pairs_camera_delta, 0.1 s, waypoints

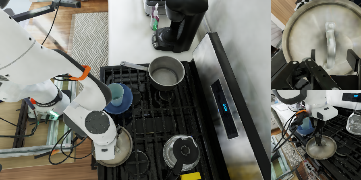R -110 244 796, 0 45 89, 65 -68 34, 59. Camera 905, 0 -45 -89

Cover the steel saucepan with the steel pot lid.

position x=+0 y=+0 z=+0 rotation rx=-0.2 ry=-0.1 rz=+0.0 grip=-53
